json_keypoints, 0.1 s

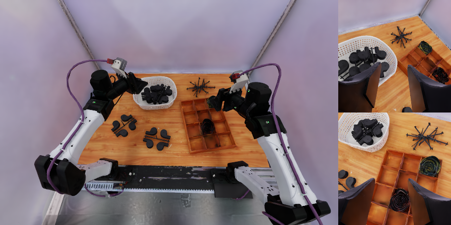R 289 -201 307, 81 44 -38, 43 -89 -12, 54. L 370 148 328, 77 -63 -12, -58 -76 30, 40. Camera -110 -2 853, 51 3 -86, 2 -100 -2
{"right": {"points": [191.6, -254.3, 352.3, 272.9, -168.0, 310.9, 305.0, -234.0, 302.2]}, "left": {"points": [277.7, 222.8, 342.1, 352.9, 124.6, 336.8, 387.4, 170.4, 319.0]}}

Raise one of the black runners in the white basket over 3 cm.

{"right": {"points": [196.5, -251.9, 351.7, 280.6, -175.2, 298.7, 306.7, -243.8, 292.0]}, "left": {"points": [308.4, 221.4, 336.3, 371.5, 120.0, 304.0, 409.8, 165.0, 293.3]}}
